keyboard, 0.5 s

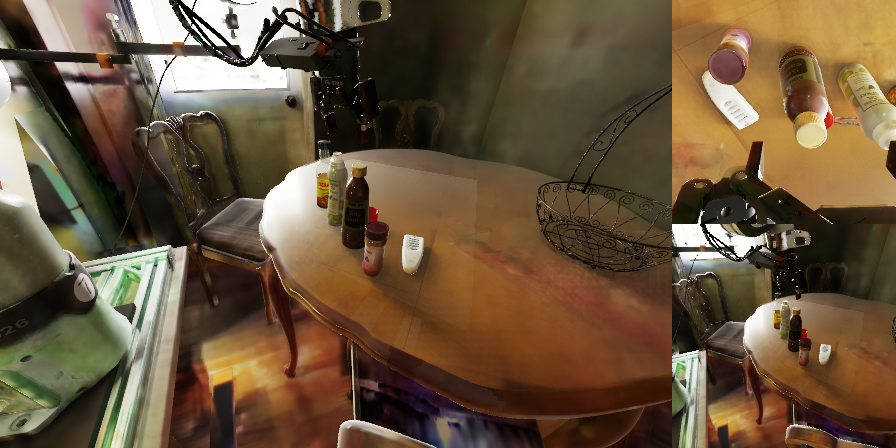R 25 137 514, 18 97 15, -64 0 77, 88. Camera 414, 1 55 83, 100 -1 0

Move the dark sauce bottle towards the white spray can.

-
